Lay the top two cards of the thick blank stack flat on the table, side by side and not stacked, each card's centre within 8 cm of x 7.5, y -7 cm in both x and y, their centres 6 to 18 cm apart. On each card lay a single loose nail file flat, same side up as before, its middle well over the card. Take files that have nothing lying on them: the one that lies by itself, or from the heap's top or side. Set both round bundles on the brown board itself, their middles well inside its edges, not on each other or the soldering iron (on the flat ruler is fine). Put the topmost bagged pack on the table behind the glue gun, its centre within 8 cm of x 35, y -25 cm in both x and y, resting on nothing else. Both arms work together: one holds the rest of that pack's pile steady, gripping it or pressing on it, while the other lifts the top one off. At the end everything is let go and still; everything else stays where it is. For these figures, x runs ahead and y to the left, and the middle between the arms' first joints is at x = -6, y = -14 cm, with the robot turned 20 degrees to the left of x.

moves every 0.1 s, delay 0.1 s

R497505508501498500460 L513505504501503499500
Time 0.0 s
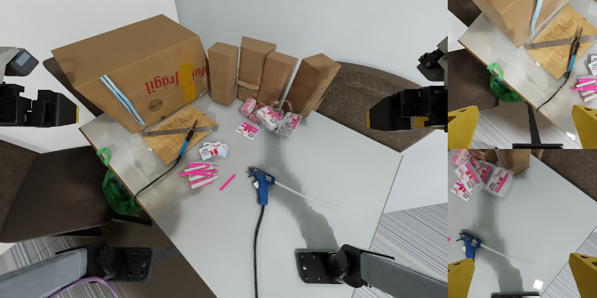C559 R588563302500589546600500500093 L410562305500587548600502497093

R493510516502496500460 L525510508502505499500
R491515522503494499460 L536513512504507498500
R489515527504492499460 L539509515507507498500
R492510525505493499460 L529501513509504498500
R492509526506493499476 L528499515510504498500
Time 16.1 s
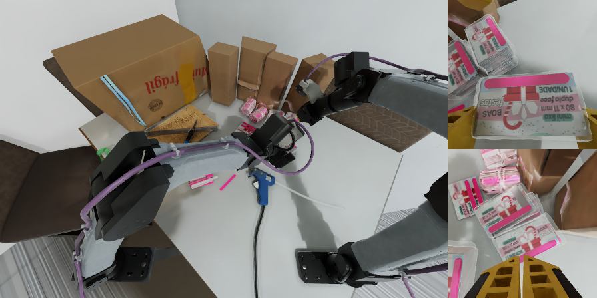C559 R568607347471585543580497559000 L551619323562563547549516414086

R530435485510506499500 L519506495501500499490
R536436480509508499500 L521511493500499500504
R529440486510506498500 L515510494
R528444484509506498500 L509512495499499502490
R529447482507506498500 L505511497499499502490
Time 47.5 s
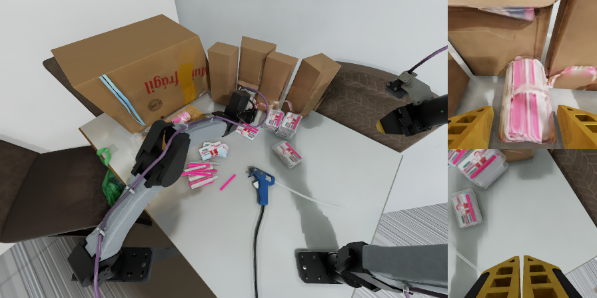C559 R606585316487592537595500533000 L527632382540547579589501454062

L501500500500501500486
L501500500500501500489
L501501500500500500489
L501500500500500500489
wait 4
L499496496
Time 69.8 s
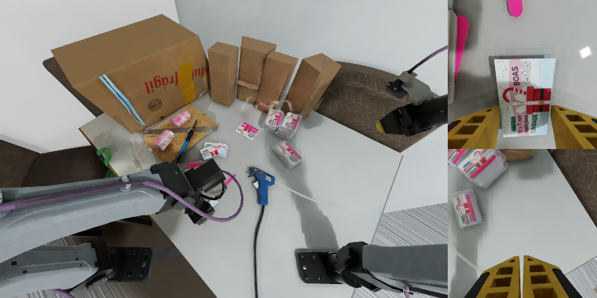C559 R606585316487592537595500533000 L481635273510600501562495422048

hold
hold
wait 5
L501487502
L502474504
L503464516
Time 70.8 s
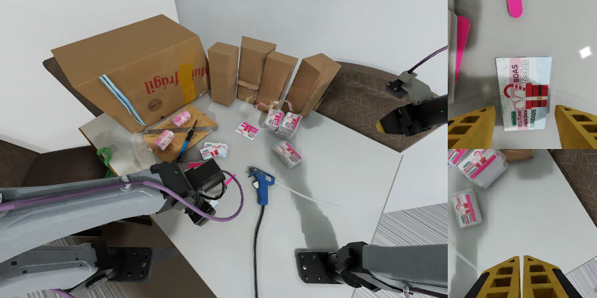C559 R606585316487592537595500533000 L481634273510600501562495422057

L501461526500501500500
L498471534500504502500
L495483535498508504500
L494496532496510506500
L494502532496512507500
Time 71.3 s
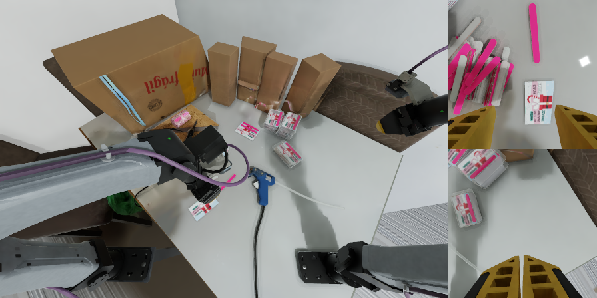C559 R606585316487592537595500533000 L485620288514599507562496422057

L496501533496513505500
L499498534497513504500
L500498535497513504500
L499499534496513504500
L498501533496513504500
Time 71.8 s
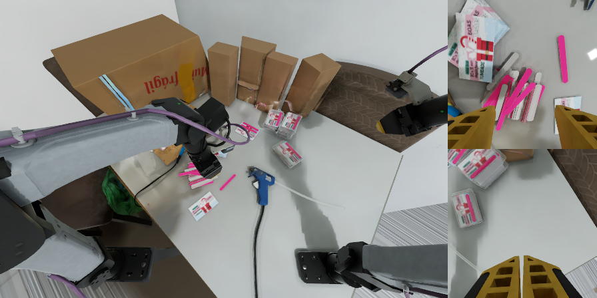C559 R606585316487592537595500533000 L487618305512599507553499415057

L497503533495513504500
L498505532495512504500
L498507528495511504500
L497508516494509504500
L495517505493507503500
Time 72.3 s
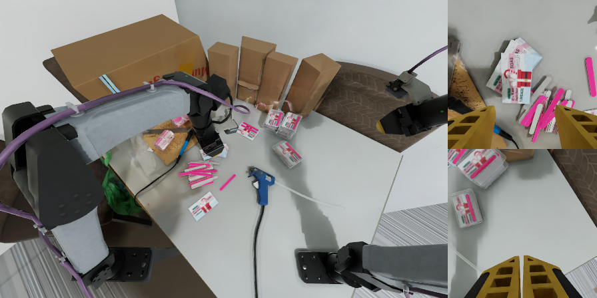C559 R606585316487592537595500533000 L489616322511599508543502410057

L494523499493505503500
L495527498493503503500
L496528499494502502500
L497527499495502501500
L497525500495501501500
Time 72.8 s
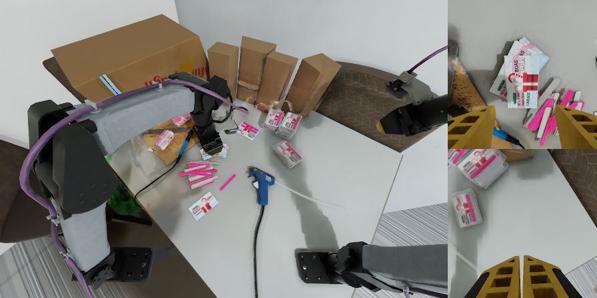C559 R606585316487592537595500533000 L488620324509599505540501408057

L498525500496501501500
L498526501496501500500
L498526501496501500500
L498524501496501501500
L498522500496501501500
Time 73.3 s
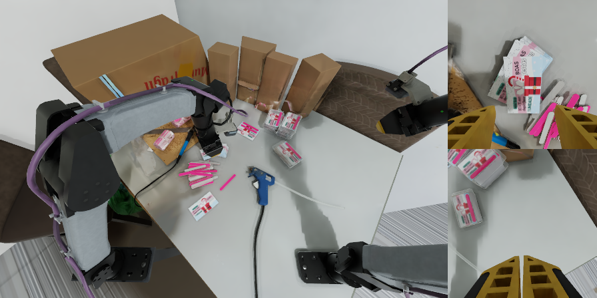C559 R606585316487592537595500533000 L488623324508600505539501408057

L498519499496501501500
L498517498496501500500
L497516498496501500500
L497517498496501500500
L497515497496501501500
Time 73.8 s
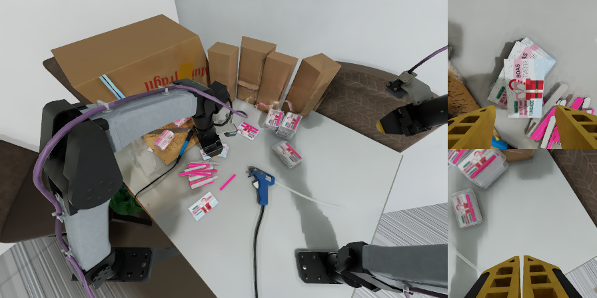C559 R606585316487592537595500533000 L488625325508600504539500408057

L499510498497501500500
L501504498
hold
hold
hold
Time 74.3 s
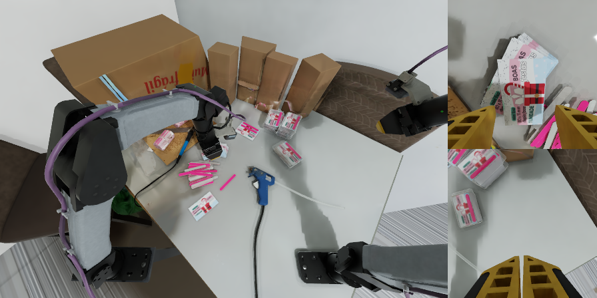C559 R606585316487592537595500533000 L488629324508600501538497408057

hold
L499498500
L499498500
L499498500
L500498501
L500498501
L500498501
L500498501
L500498501
L500498501
L500498501
L501498500
L501498500
L500498500
L501501501
L501504502
L501507502500499500500
L501510501
L500513500
L500515499
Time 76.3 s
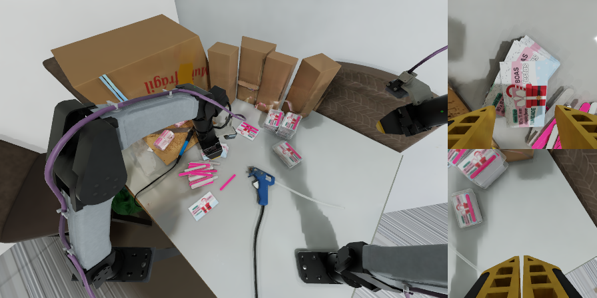C559 R606585316487592537595500533000 L488629325509600502538498408057

L500513499
L500511500
L499511499
L499511498
L499511498
